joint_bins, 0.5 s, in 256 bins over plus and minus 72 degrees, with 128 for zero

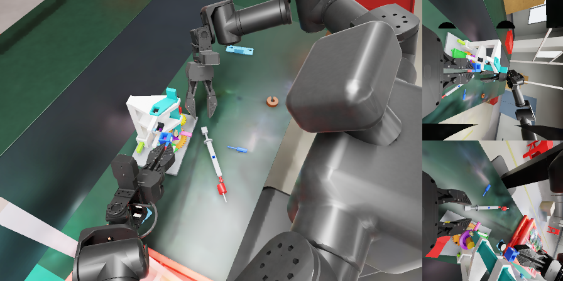R joints -69 -54 89 -73 -24 -33 79, 406 -182 93, -32 51 -80, 74 66 13, 45. L joints -47 67 -68 -118 61 11 -25, 398 26 186, 22 -90 -38, -95 -28 12, 8. Camera 101 321 886, 25 -46 -85, -88 -47 0

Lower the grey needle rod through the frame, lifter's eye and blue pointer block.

128 142 130 152 126 121 142 108 131 124 133 136 113 120 119 0
